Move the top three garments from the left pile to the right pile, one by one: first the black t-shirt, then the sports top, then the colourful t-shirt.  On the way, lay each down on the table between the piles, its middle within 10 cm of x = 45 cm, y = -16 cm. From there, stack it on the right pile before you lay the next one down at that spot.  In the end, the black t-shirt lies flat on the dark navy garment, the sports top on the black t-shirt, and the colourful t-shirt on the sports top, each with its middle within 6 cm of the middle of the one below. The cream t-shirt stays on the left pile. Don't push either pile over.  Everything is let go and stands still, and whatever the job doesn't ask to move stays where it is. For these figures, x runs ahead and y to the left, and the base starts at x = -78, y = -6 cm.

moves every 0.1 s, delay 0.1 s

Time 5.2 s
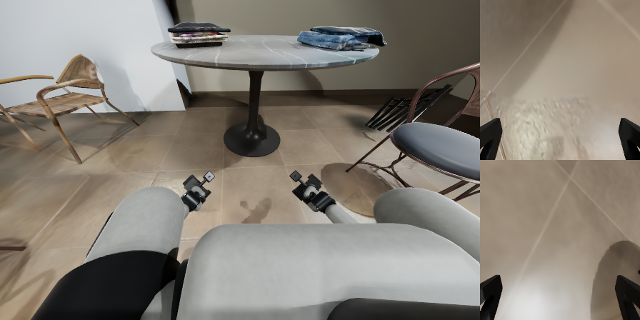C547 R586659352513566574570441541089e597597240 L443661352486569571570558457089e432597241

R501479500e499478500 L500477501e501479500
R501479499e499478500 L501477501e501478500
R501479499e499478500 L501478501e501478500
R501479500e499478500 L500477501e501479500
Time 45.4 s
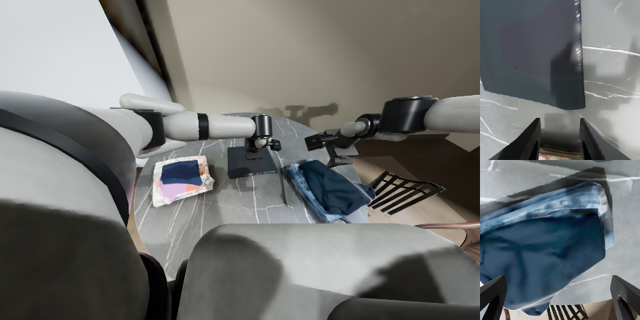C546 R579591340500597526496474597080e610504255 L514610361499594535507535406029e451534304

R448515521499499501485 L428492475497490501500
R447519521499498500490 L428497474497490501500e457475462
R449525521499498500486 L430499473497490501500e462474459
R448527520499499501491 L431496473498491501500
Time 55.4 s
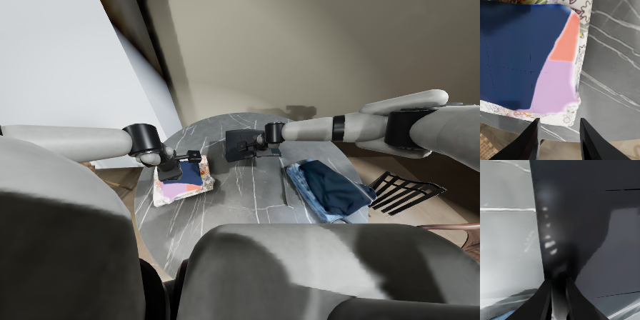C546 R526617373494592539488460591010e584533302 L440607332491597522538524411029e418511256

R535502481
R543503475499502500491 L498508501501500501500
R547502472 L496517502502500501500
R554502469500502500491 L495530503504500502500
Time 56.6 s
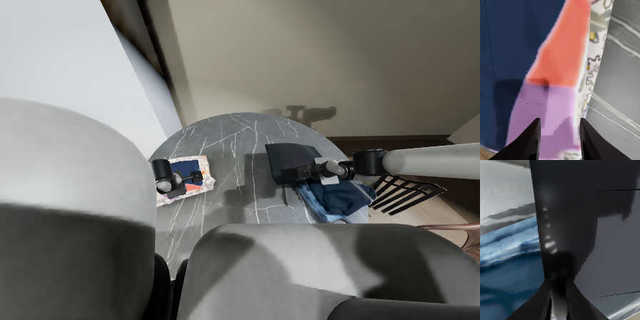C546 R583619337496592540493460591010e613515261 L435636334486594530537533413029e417527268

R559500465501503499491 L501508510
R560505466 L499504514
R559509467499502499491 L499502514
R542523473497502500491 L498500515
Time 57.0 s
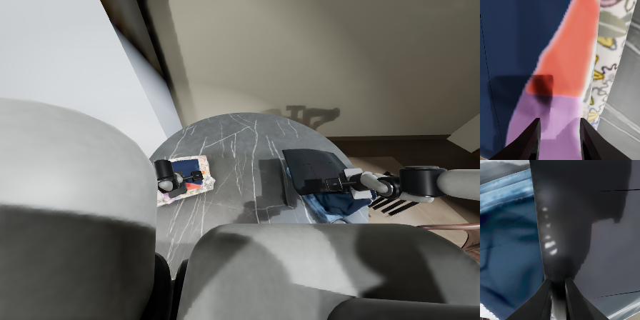C546 R604620324497591541494459591010e615511247 L433638338486594531537534414029e418529271

R527534480496502500491 L498500515
R509538487496500500491 L501507509
R500534493496499501491 L504514503
R497524497497499501491 L506514497500501499493
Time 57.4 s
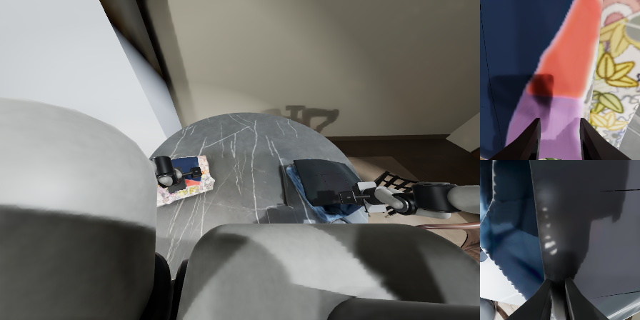C546 R616632318499592538496462592010e616514249 L431639342486594531537534414029e418530273

R500516499 L506508497501501500493
R500508498499500500521 L505505497500501499473
R502503497499500500521 L504504498500500499477
R500501497499500500517 L504503498500500499488
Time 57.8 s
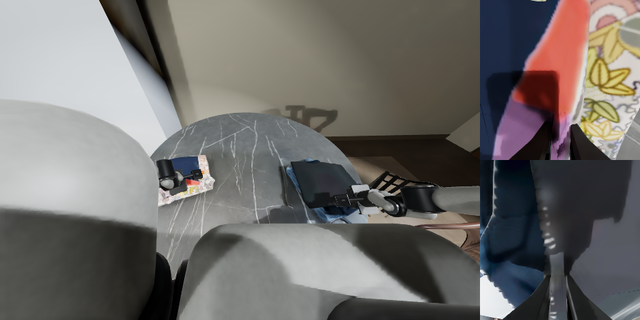C546 R615636318498593538495462592019e616517254 L432641342486594532537535414011e418532273

R501502496 L504503497499500499492
R501499495 L504498498500500500492
R501496495 L503493498501500500492
R500489494 L503483498502500500492
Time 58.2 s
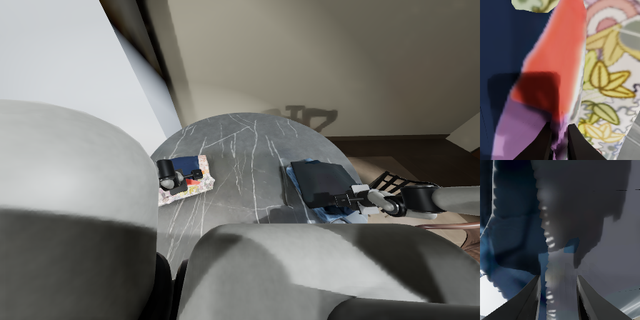C546 R615636319498592538495462592028e616517253 L432641342486593533537536414009e418532273

R501484492 L501475498502500501492
R501478490 L497463502505500503492
R502473489 L497455504506499503492
R501475491 L497454504506499503492
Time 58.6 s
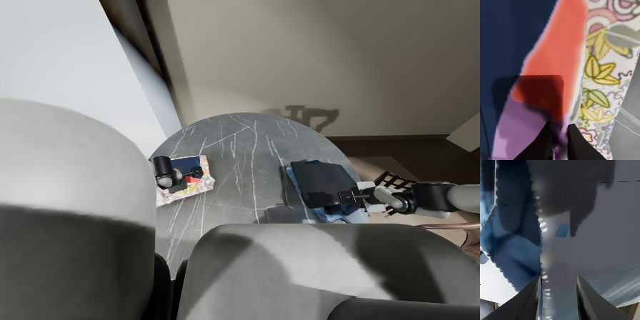C546 R615629317499593538496462592028e616513247 L434632341486592536535538415009e417527269

R501480491 L497457503506499503492
R500490492 L497473502504499502492
R499498494 L497489501
R499502495 L499497500
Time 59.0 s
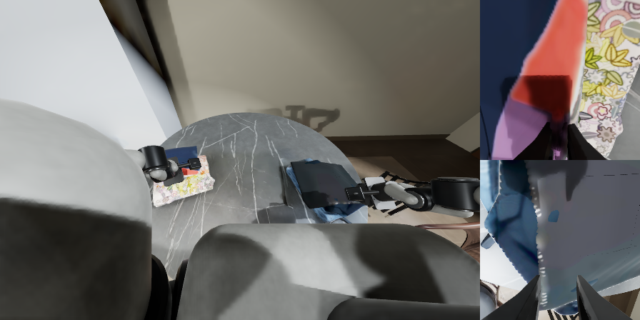C546 R616621316499592539496461592028e614509240 L434620342484590541535544417009e417520264

R499502494 L499497500
R499502494 L498497500
R499502494 L498497500
R499501496 L499497501
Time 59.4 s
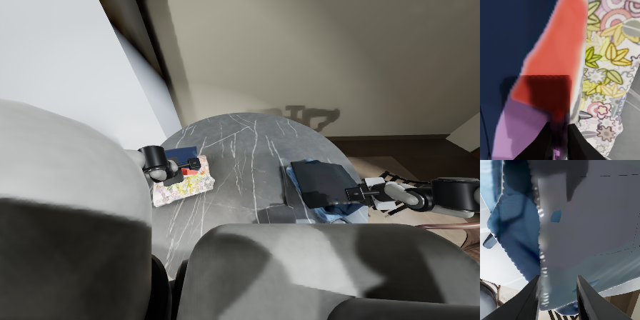C546 R616622316499593538496462592028e614509240 L434620341484590541535544417009e417520264

R499501498 L499497501
L500498501
hold
hold
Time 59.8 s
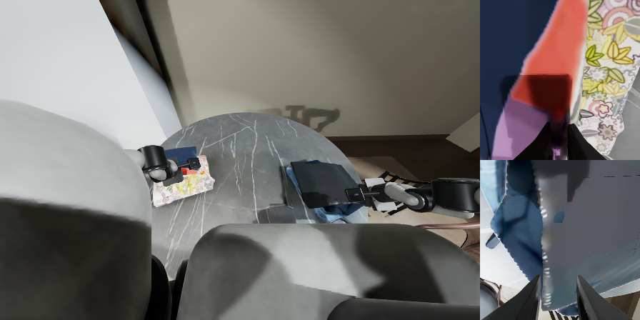C546 R616622315499593537496463593028e614509240 L433620342483589541535545418009e417520264

hold
L508499503500502500492
L517499507
L530499511501504500492
L542499515502506499492
L551499519502506499492
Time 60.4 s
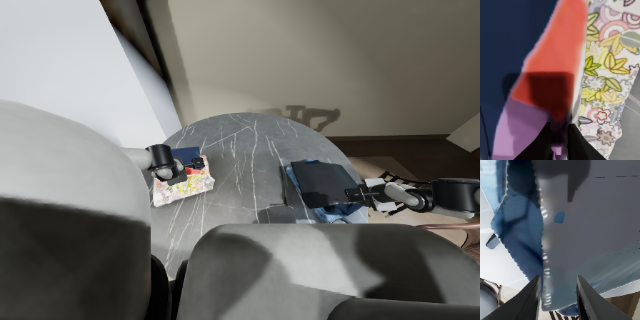C546 R616622315499593537496463593028e614509240 L439620343483589542533545417009e418521268

L556499520501506500492
L566501521501508499492
L570502521501509499492
L571502522501509499492
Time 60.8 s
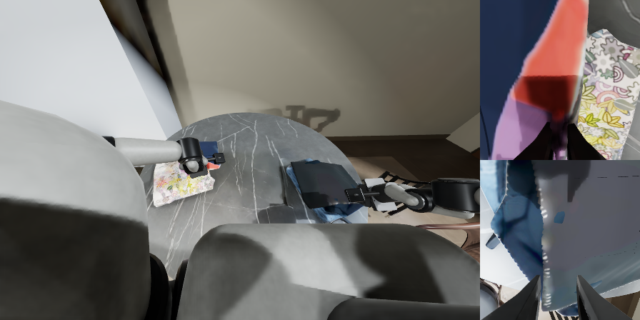C546 R616622315499593537496463593028e614509240 L460619351485588546525548416009e423528280

L570501523501508499492
L570500523501508499492
L571500522501508499492
L571501522501509499492
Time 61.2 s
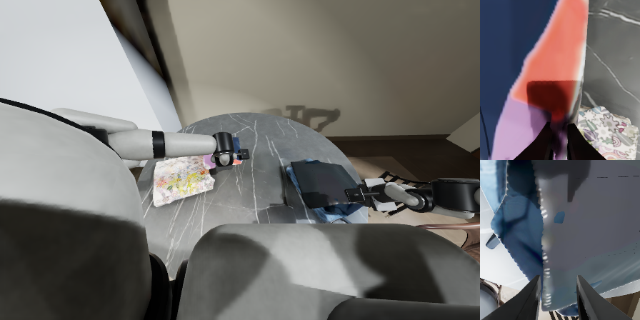C546 R616622315499593537496463593028e614509240 L489619361490587549516550415009e438537296

L572500522502509499492
L569508520500508499492
L567517519499507498492
L547537512495505498492
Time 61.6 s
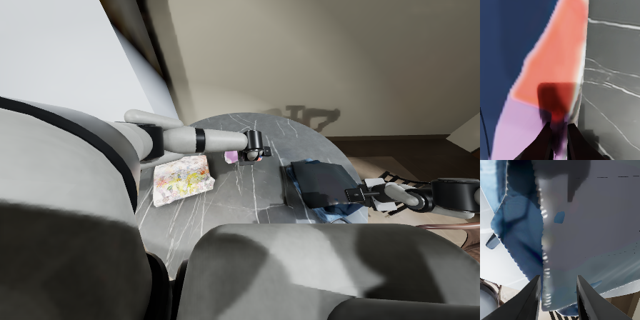C546 R616622315499593537496463593028e614509240 L510621369493586550508551414009e453543305

L531554503492504498492
L514558496491502499492
L507554494491501499492
L506541496493501498492
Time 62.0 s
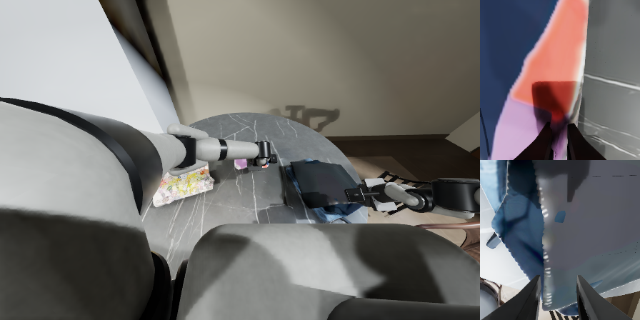C546 R616622315499593537496463593028e614509240 L518640372495590543507543410009e466552308

L509532496495502498492
L508523496496502499492
L507516496497502499492
L506507497499501499522
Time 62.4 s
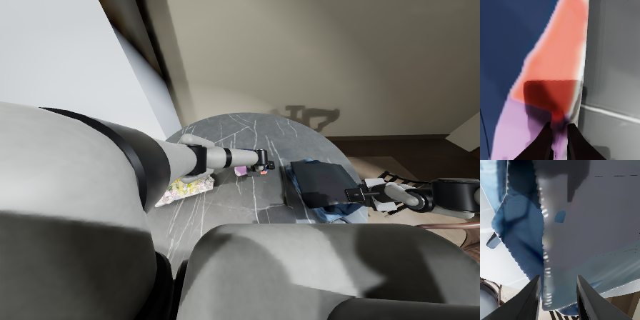C546 R616622315499593537496463593028e614509240 L519652372496593537507537407009e471558307

L505502497499501499522
L506501497499501499518
L505500498
L505500498
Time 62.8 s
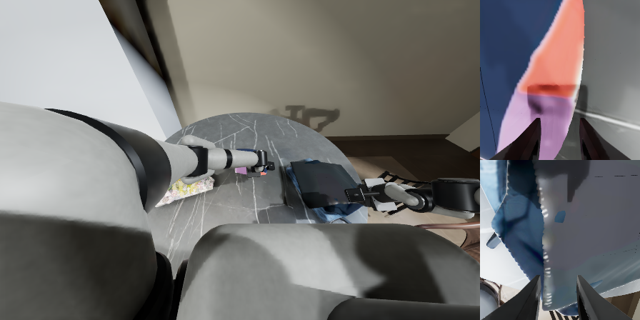C546 R616622315499593537496463593028e614509240 L519653372497593537506537407029e471558307

L504501498
L504501498
L503501498
hold
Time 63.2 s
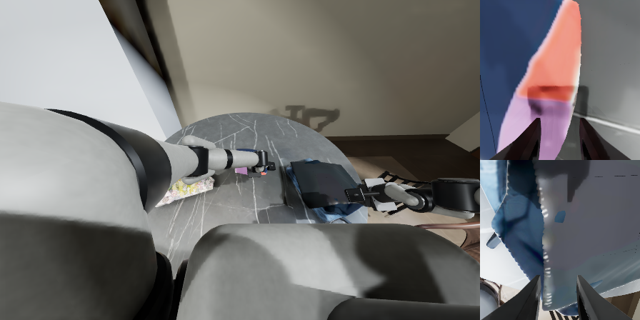C546 R616622315499593537496463593028e614509240 L520653371497593536506536407029e472558307

hold
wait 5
R501498499 L500493499
R501498499 L500488498
L500477496
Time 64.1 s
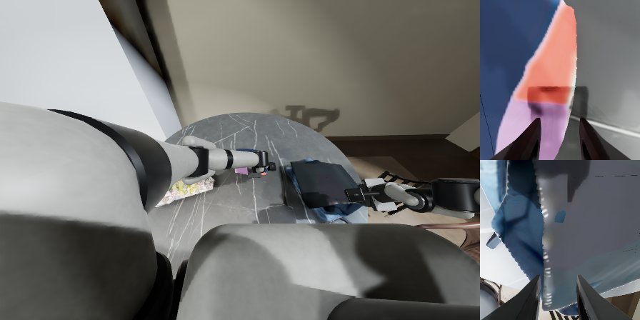C546 R616622315499593537496463593028e614509240 L521653371499593536505536407029e471558307

L495469497
R493498502 L493458499
R488497506499500501500 L493452498
R479495513 L494442499
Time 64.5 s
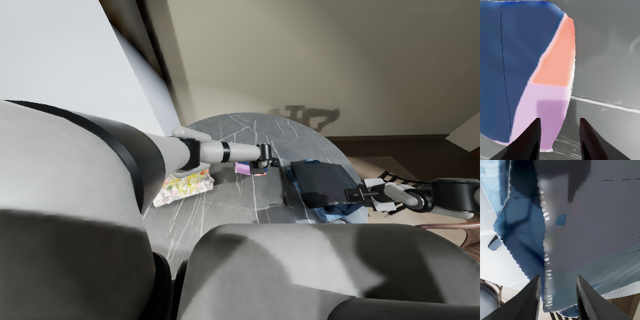C546 R614622315498593536496464593028e614509240 L523641368500594535505535407029e467551308

R474493517499500499500 L494437500
R459490525 L486436498501498501500
R455489529499500501500 L477438494501497501500
R449490532 L458456485499495501500
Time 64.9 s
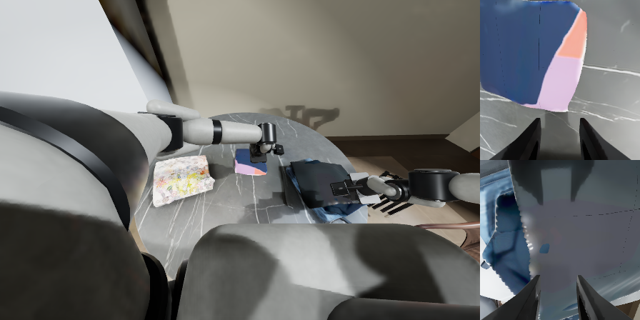C546 R603620321499594534496466594028e614510245 L521618365499594535505535407029e459537307

R445491533498499500500 L446468481498493501500
R441494532 L436484477498492501500
R441496532498499501500 L436491476499492501500
R442499530497499501500 L436496475498492501500
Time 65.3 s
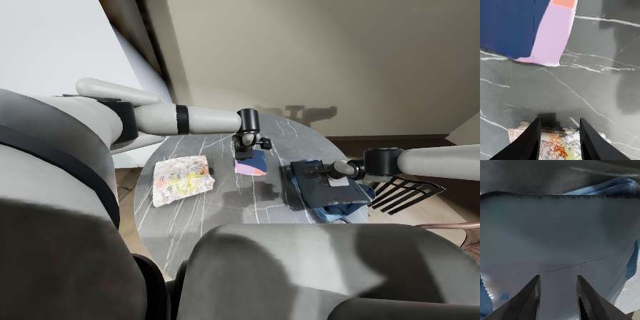C546 R583617335500594533496467594028e613513260 L502608357497595532512532406029e444527299

R442501528497499501500 L437497473498493501500
R442502529497499500500 L438496474498493500500
R445502529497500500500 L439496473498492500500
R443502529497499501500 L439496473498492500500
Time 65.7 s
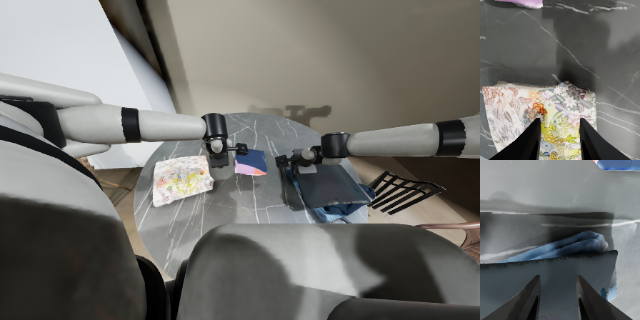C546 R560616347499595531495469595028e606520279 L479608347494596529520529406029e429521285

R442502529497499501500 L440496472498493500500
R446503527 L442495475499493501500
R447502525497500500500 L446494478499494500500
R456502519 L457495481499495500500
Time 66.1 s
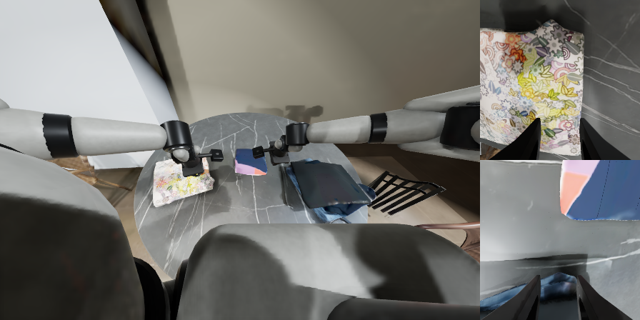C546 R540617360498596528494472596028e594527295 L457608336493597525528526407029e421514268

R463499518 L462495483499495500500
R473500512 L474495488500497500500
R481500511499500500500 L479496491500497500500
R490499506 L488496496
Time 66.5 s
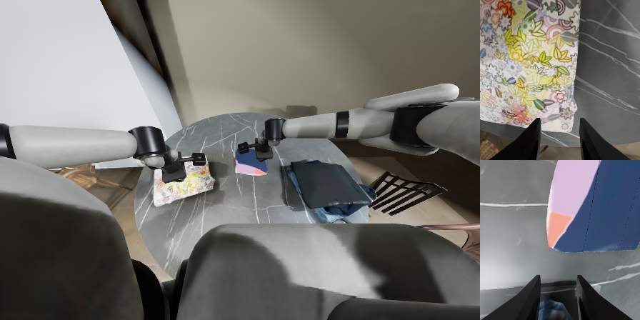C546 R527618365498597525494475597028e584531302 L444608330492597522532524408029e419510257

R496498504 L495496498
R499498501 L498497499
R500498501 L498497499
R500498502 L498497499
R500498501 L498497500
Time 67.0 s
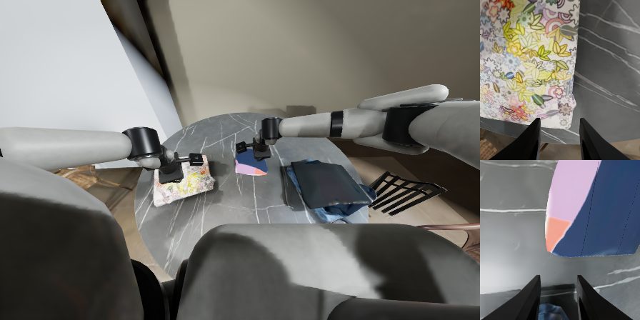C546 R525618366498597524494476597028e582532303 L442608330492597522533524409029e419510255

R500498501 L499498500
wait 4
R499507502501501500500
R498515503502501500500
R497526502503502500500
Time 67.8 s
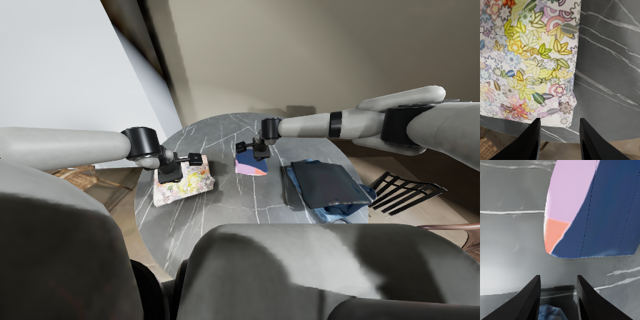C546 R525619367498597525495475597028e581534304 L442607329492597522534524409029e419509255

R496532501504502500500
R494541501505503500506
R493545501505503500506
R493545501503502500505
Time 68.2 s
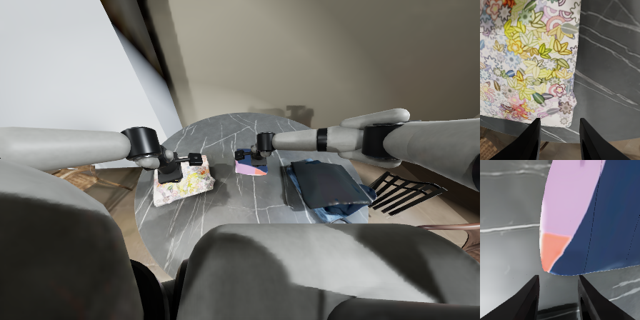C546 R523633369499595531498469595031e578544305 L442607329492597522534524409029e419509255

R494540504503501500500
R495531506
R495525506
R496517505
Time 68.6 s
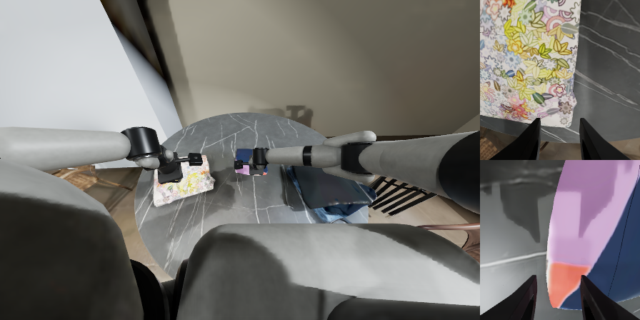C546 R523648370500594534500466594034e573555305 L442607329492597522534524409029e419509255

R497512504
R497507505
R498505508
R498504508501500501489
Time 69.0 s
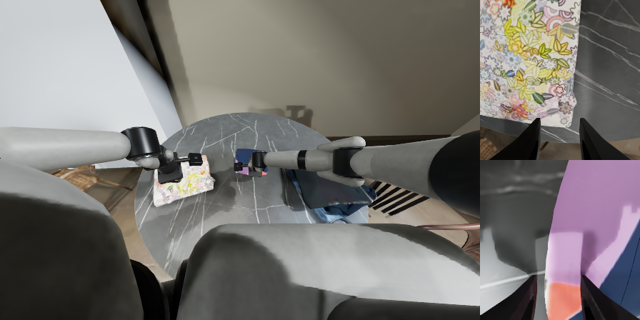C546 R522653372500594534500466594034e570559305 L442607329492597522534524409029e419509255

R498504506500500501489
R498503502500499500486
R498502501500499500493
R499502500500500500495
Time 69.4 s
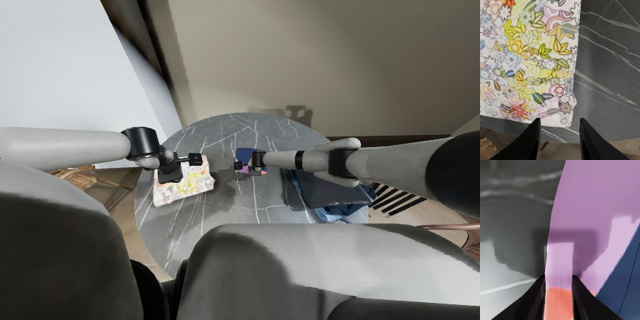C546 R522655375500594535501465594019e568560305 L442607329492597522534524409029e419509255

hold
hold
hold
hold
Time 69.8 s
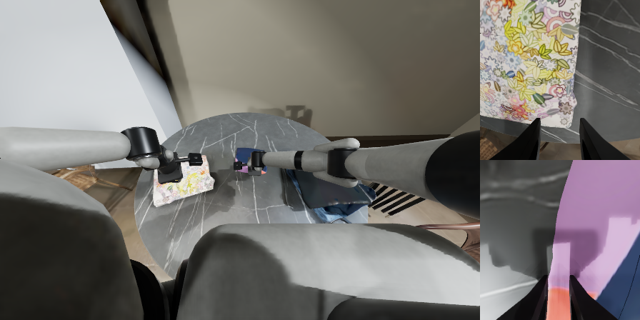C546 R521655375500594535501465594017e567560305 L442607329492597522534524409029e419509255

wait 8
R501502499
R501503499
R501504499500500500483
R502504499500499500483
R501502497499500500491
R500502497499500500491
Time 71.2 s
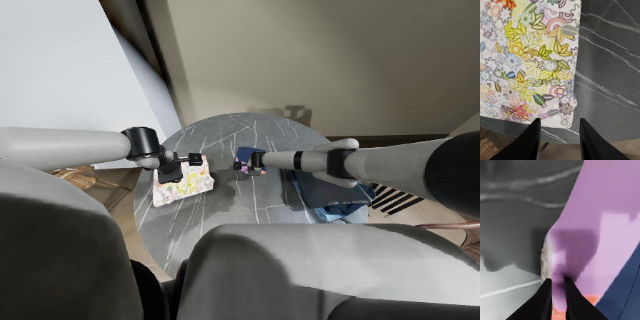C546 R521655375499593536500464593009e567560305 L442607329492597522534524409029e419509255

R500497497499500500491
R501493497
R502484498501500500491
R502478499
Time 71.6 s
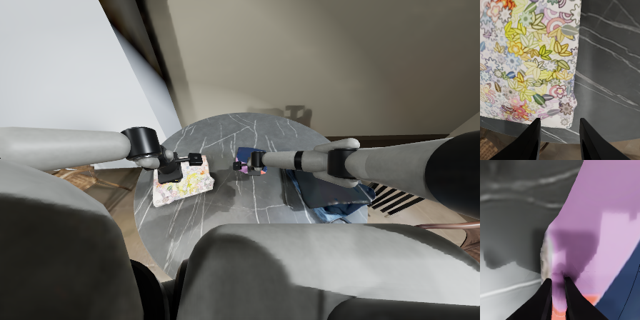C546 R521654375499594535500465594009e568559305 L442607329492597522534524409029e419509255

R502469501503500499492
R503463503504501499492
R502455503505500500492
R503450503505500500492
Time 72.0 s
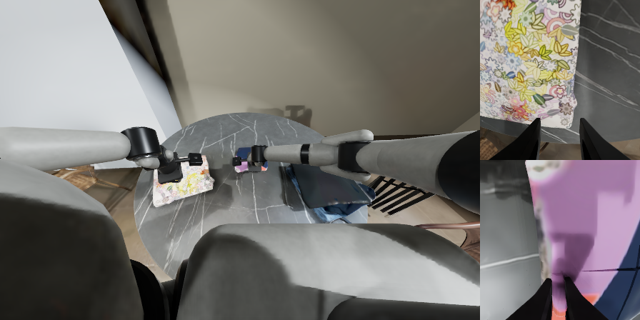C546 R520642374499593538500462593009e572553306 L442607329492597522534524409029e419509255

R505449504505500499492
R504451503505500499492
R504458502504501499492
R503464501504501500492
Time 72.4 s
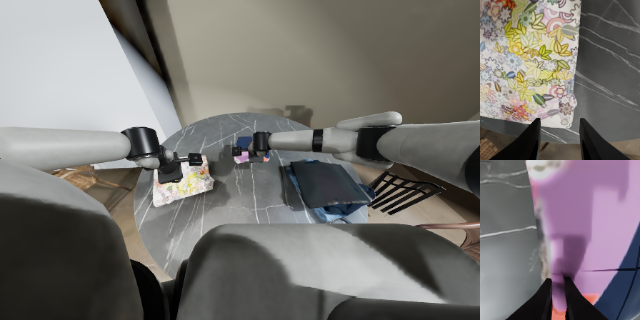C546 R521624375499590543500457590009e577544305 L442607329492597522534524409029e419509255

R503478501
R502489502
R503497501
R502497500
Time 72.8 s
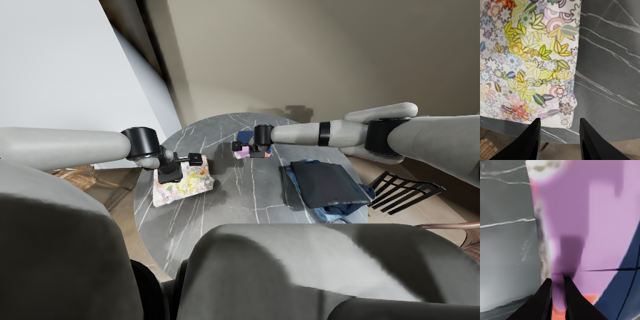C546 R521618375499589545500455589009e579540305 L442607329492597522534524409029e419509255

R502497500
R502497500
R501497500
R499498500
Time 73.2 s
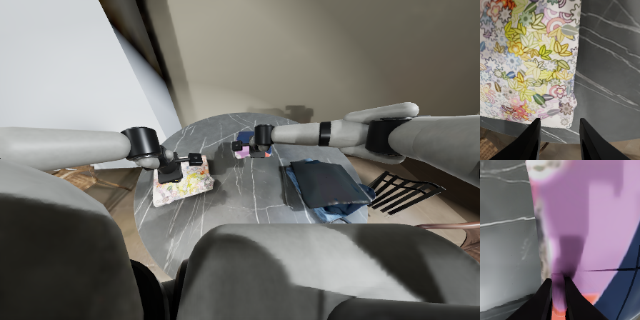C546 R522618375499589546500454589009e579540305 L442607329492597522534524409029e419509255

hold
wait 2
R508499497 L500498500
R516500493 L500498500
R528499489500499499492 L498508502501500501500
